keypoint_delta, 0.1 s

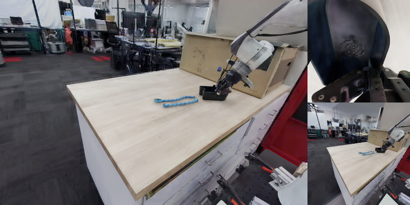R 396 351 804, -48 87 9, 6 14 -99, 4. Camera 397, 4 48 88, 100 -9 0

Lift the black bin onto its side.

R500471500500501496500499505
